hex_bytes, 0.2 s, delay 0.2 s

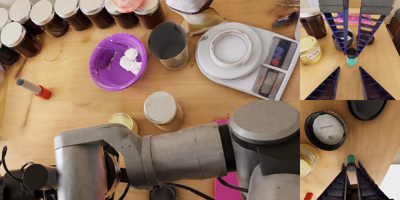R -300 687 30, -18 98 2, -10 0 -100, 21. L -325 719 32, 93 35 11, 12 0 -99, 43. Camera 740, -27 92 28, 96 28 0

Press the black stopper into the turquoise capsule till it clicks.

9EC81B6F98027FF800FFF8B17F681D8737FC7D7360
